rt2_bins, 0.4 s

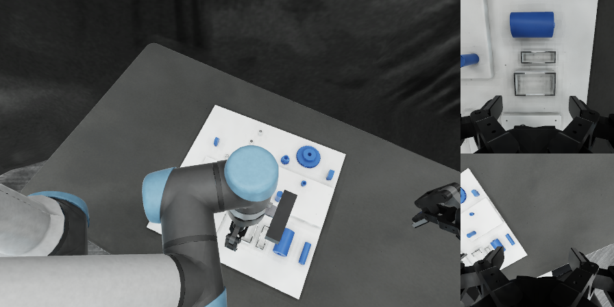R 349 -247 311, -1 -1 -100, -50 -86 1, 85. L 319 37 71, 0 0 -100, -100 -3 0, 85. Camera 154 -10 766, 39 19 -90, 44 -90 0

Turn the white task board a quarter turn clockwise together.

0 153 141 121 128 128 199 0 128 128 128 128 128 128 0
